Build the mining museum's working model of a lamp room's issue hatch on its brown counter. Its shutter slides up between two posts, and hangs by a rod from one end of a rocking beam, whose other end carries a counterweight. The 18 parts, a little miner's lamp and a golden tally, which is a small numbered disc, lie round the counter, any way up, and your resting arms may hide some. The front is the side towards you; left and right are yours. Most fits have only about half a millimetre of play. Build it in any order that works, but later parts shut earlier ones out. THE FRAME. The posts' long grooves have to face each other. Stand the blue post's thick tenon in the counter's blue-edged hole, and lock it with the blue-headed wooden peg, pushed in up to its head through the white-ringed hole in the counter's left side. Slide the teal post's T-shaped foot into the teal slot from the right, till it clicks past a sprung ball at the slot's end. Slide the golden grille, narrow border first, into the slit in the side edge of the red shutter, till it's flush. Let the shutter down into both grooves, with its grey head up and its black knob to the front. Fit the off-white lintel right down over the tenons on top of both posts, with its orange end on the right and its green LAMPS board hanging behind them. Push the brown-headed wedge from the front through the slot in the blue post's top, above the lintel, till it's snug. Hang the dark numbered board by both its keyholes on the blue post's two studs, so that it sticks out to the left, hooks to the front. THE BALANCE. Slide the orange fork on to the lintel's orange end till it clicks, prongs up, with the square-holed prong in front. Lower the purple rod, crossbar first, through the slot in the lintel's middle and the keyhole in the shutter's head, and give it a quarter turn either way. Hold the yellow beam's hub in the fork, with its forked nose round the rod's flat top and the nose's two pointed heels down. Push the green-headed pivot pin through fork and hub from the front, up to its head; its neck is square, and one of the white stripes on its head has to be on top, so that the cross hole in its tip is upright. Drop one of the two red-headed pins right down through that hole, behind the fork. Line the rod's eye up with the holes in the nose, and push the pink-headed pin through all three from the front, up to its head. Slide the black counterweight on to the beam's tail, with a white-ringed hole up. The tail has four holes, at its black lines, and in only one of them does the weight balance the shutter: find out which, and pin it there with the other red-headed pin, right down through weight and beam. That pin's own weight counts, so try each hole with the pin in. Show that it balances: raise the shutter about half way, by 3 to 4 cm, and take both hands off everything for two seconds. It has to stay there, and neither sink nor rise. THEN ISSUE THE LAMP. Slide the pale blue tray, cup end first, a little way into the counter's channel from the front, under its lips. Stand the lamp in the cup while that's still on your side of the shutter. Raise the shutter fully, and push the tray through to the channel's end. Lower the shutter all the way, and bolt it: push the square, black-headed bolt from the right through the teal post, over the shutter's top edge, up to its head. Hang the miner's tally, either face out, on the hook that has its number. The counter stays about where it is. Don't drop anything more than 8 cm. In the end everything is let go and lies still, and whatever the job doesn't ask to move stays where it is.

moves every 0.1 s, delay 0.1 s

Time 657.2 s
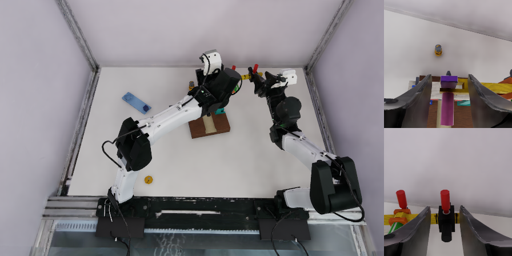C561 R559664402478471593597504524035 L510673405481526595597490522043

hold
hold
hold
hold
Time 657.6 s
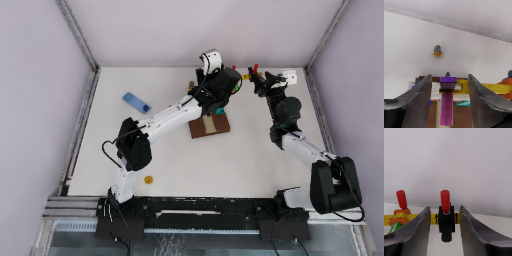C561 R559664402478471593597504524035 L510672405481526595597490522043

hold
L502499492
L503497486
L504496482
L503495483
L501496485
L499497488
